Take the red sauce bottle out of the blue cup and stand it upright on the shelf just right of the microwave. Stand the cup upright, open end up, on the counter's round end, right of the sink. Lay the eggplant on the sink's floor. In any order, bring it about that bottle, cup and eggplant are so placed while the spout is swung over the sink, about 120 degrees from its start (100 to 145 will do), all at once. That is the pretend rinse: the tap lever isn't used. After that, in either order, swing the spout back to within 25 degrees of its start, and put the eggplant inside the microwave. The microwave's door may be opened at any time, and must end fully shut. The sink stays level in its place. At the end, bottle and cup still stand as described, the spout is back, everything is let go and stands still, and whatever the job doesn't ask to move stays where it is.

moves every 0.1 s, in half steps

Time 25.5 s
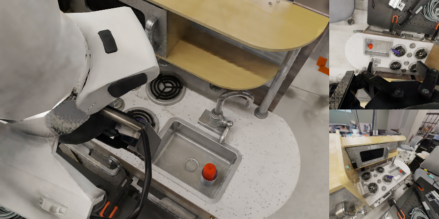C561 R483600294511598516408503540088e381526210

R501512507500496500482
R501526513500494500482
R503550529502486501486
R507570540503480499495
R510578545504478500500
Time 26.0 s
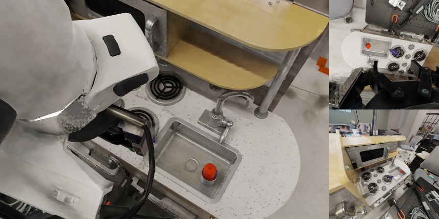C561 R483607298509598516406503535070e385524212

R511586548504476502500
R513586548504474502500
R514588551504474502500
R512564539504480502500
R511564541504482502500
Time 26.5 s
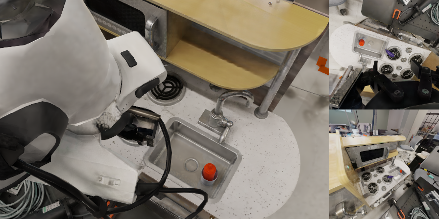C561 R484622305506598518402502522070e396520218

R512568544504480500500
R512578550506478500500
R510562539504482500500
R513568538504482502500
R514570540504480502500
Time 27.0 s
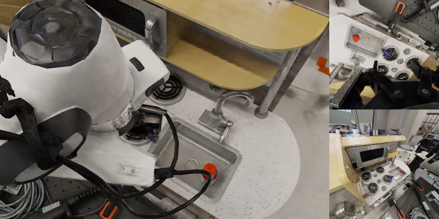C561 R484634312503598520401501510070e405516228

R515578547504476500500
R517562537503482499500
R521564539501482498500
R523568544503480499500
R525576549503478499500
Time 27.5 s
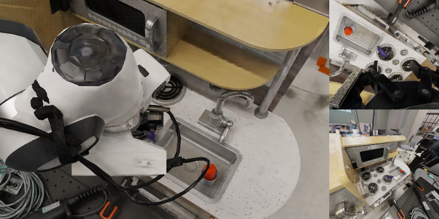C561 R483647319498597522400498498070e415515241

R526560537502482496500
R530566538498482495500
R531570541500480496500
R530578549500476496500
R532564537499482493500
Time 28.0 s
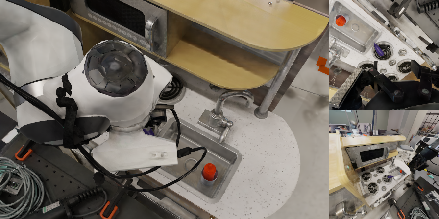C561 R483659326494597524401497486070e419517261

R532570537497480492500
R527574544498478495500
R524582551502476496500
R523566540501482498500
R522572541502482501500
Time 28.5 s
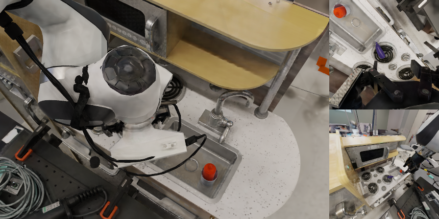C561 R485672333494597522403500475070e421524281

R520574545502480501500
R519580553506476502500
R519564544504482502500
R518570546504482502500
R518574551506480502500
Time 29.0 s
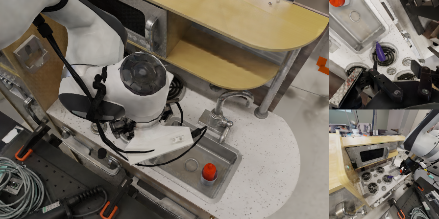C561 R486684339491598520407499463070e426533294

R518580557507476503500
R518564546506482502500
R519564544506484502500
R517560544506484502500
R513556547508484501500
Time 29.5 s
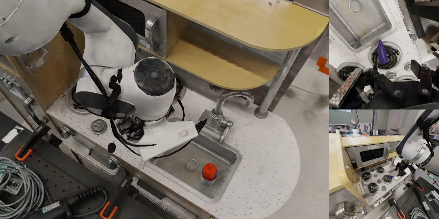C561 R487696345488597519412498453070e431542303

R513552542508486501500
R513544538507488503500
R513532531506492502500
R512526529506494502500
R511520526506494500500
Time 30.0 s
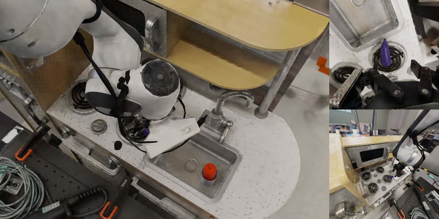C561 R488703349487597519415498447070e434549307

R507518525507494503500
R508516523507494503500
R509516521507494503500
R509516521507494503500
R508510518506496502500
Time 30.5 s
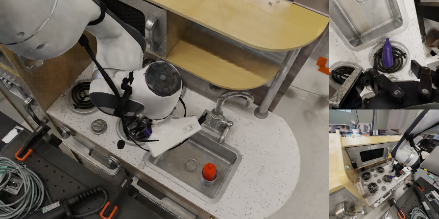C561 R488707351486597519417498445070e435552308

R507506516506498502500
R505502515506498502500
R504500512506498502500
R504498512506500502500
R504498512506500502500
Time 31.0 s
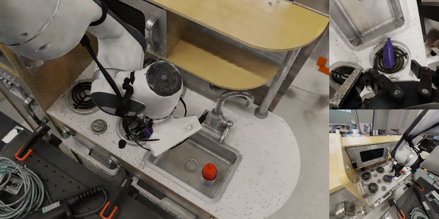C561 R489707352485597519417498444070e436553309

R504498510
R504500506
hold
hold
hold
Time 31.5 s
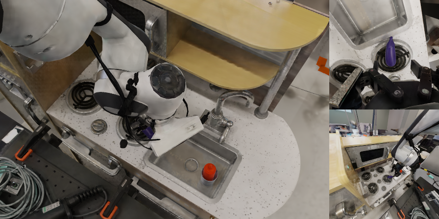C561 R489707353484596521417499444070e437553308

hold
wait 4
R499504502
R499508502
R497524507501498498500
R494538510
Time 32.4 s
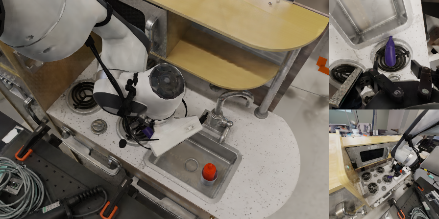C561 R488708353484596522417499444070e437554309

R495552513501496498500
R497560514
R504560512500496496500
R505556513500498494500
R508548512500498494500
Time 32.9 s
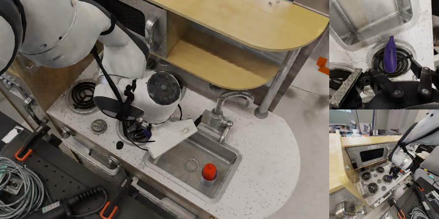C561 R486718356483596522419498442070e439561312

R509540510
R510528508
R510520506
R510510502
R510504502
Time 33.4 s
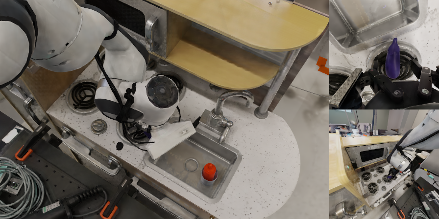C561 R486722357483596522419499441070e440565313

R509502499500502496460
R509500499500502496460
R509500499500502496460
R507502499499500497460
R503500499499500497460
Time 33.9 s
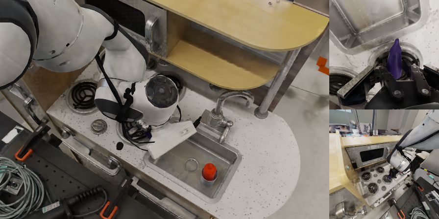C561 R487722357485596522419500442034e440565313

R503500499498500499461
R501500498498500499470
R499502497500500500472
R499502497500500500473
R499502497500500500473
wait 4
R499492497
R497482497
R496458494
R495432491
R491424490
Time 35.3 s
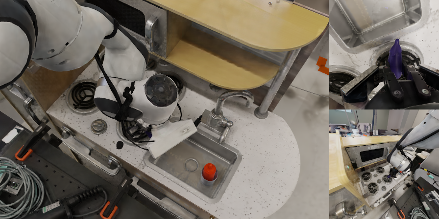C561 R487720358486596522419501442027e440564313

R490420487
R488436487
R487454484
R485470485494500504490
R485478485494500504490
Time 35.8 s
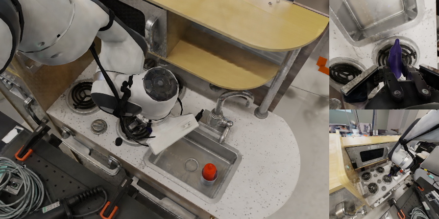C561 R488714357486596523419503441027e439558310

R486480488494502504490
R487480488496502505490
R488480493
R491482496
R494488498
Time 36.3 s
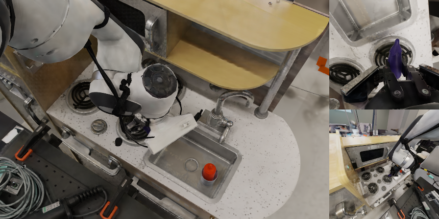C561 R486712356485597521419500442027e438556310

R496494498
hold
R500504500
R502506501
R503504503
R503504503
R503504503
R503504503
R503504503
R503504503
R514508497499498497490
R527510492499496497490
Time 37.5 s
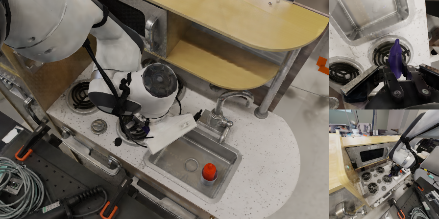C561 R486711355484597521419500441027e438556309

R552518478497492497490
R576524467495488496490
R580526464495486496490
R586536464495486496490
R585542466495484496490
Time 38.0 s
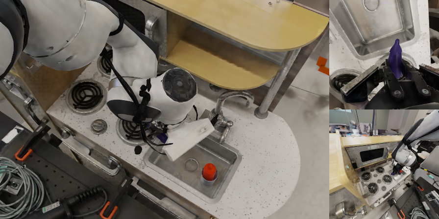C561 R498713349486598516422499437026e442559309

R573542474497484497490
R566558482499484497490
R560570486499486497490
R551588493501490498490
R541598500501492498490
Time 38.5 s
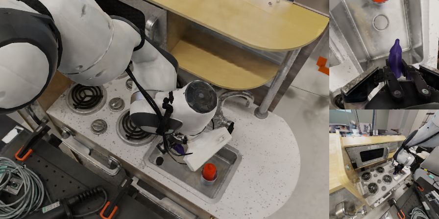C561 R508722343486598513426498433026e448568309

R527582507503494499490
R521578513504494500490
R518568514504494500490
R520560515505496498490
R519550512505496498490
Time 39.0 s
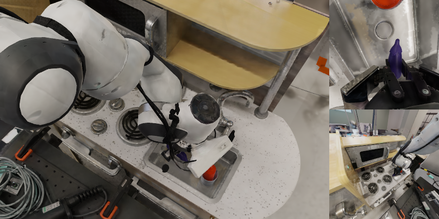C561 R510734343486598511427497432026e452579311

R517544511505496498490
R513540510505496498490
R511536511505496498490
R511534511505496498490
R511532509505496498490
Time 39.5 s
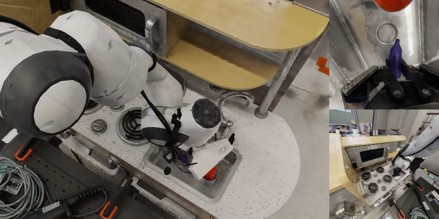C561 R511739344485598512427497432026e453585310

R510530508505496498490
R510530508505496498490
R508524507503496497490
R508520507504496495490
R508514507504498495490
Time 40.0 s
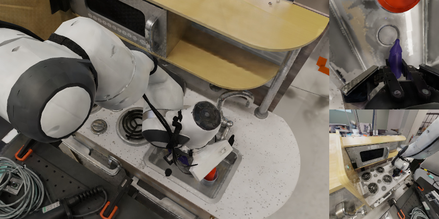C561 R511742344485598512427497432026e454587310

R508512507506498496490
R508510507506498496490
R508510506506498496490
R507510505
R506508502
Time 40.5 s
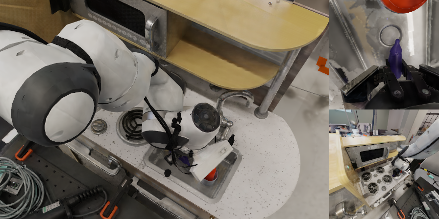C561 R512743344486598513428499431026e455588310

R503504503
hold
hold
hold
hold
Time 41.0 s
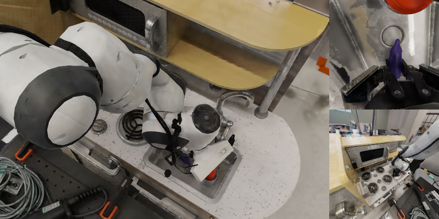C561 R513743345487598514428500431026e456588309

hold
hold
R498500499498500499522
R499500497497500501522
R499500497497500501522
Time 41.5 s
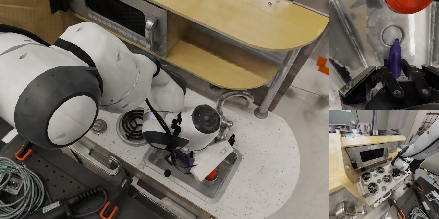C561 R513743345487598514428500431038e456588309

R499500497497500501515
R499500497497500501505
hold
hold
hold
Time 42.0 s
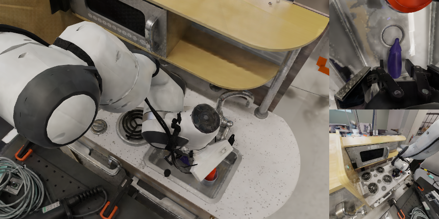C561 R513743345487598514428500431048e455589309

hold
hold
hold
hold
R497488501
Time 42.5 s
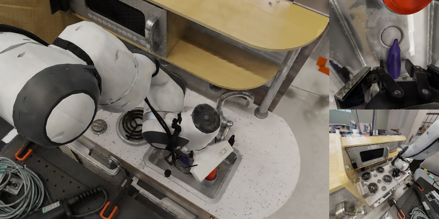C561 R512743344486598513427499431048e455588310

R499478502
R498450499
R496422498
R494394493
R487376488
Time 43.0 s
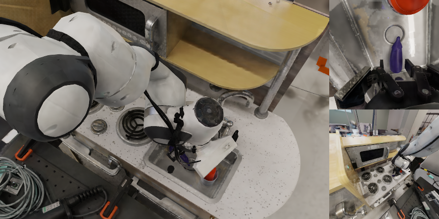C561 R515736346488598513427500431048e454583310

R484360470501500503526
R482354454501500503526
R485356436502502505524
R488360424504502506515
R494392424513508512506
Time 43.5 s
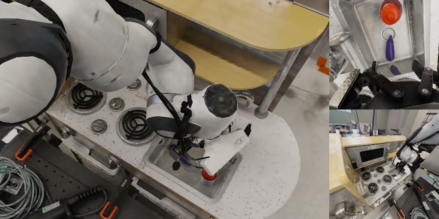C561 R518715339488598514426500433075e453566305

R501420429524512516500
R511456437533518520500
R519480447542522519500
R526494459546524519500
R532498470548526520500
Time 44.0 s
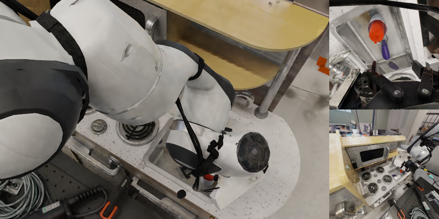C561 R522709326479592533416500445075e461560292

R540498477549526518500
R546502482550528516500
R550508484548528515500
R548512487544526514500
R541512495536518508500e551544424
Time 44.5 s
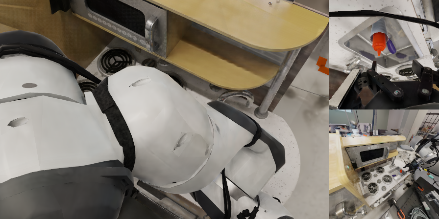C561 R528710319476577558407499463075e472565277

R537510500533516505500e543540431
R533506505529514503500
R530502506525512502500
R529500503523512501500
R526500504522510500500
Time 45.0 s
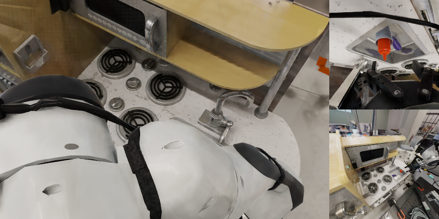C561 R532712316477568569404497471075e478571269

R526500504522510500500
R525500502520510499500
R524498504518510499500e517522453
R519498506515508495500e514516460
R516494509513504495500
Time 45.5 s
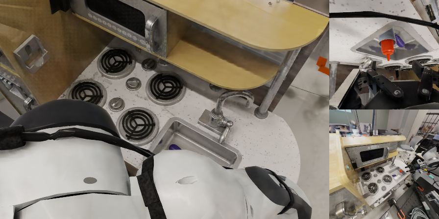C561 R535713315479562575403496476075e480574264

R512496507509502493500
R510494508507500494500
R507494509507500494500
R507496505505500493500
R506500500
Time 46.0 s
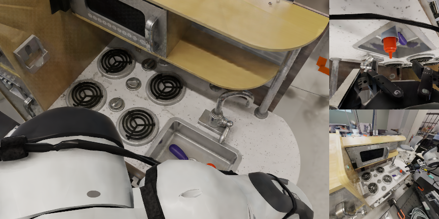C561 R536712317480560577403498476075e481575262

R505502498
R503504499
hold
hold
hold
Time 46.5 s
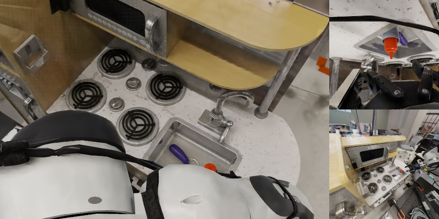C561 R536712316481560578403500476075e481575261

hold
hold
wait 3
R496516505
R496530509
R492546525
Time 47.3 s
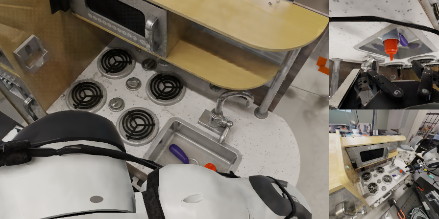C561 R536714317481560578403500477075e481576262

R494550536
R497548540
R499540539
R502532533
R504524528e506528496
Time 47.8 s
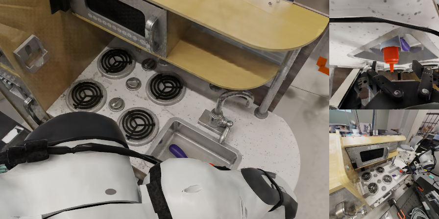C561 R533721323481560577403499477075e482582264

R506518522e506522492
R506514518
R505510509
R504508506
R503510508
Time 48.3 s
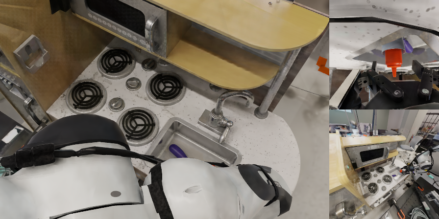C561 R533724327482561577403500477075e482584265

R503510510
R504508506
R503504503
R504502500
R505500498
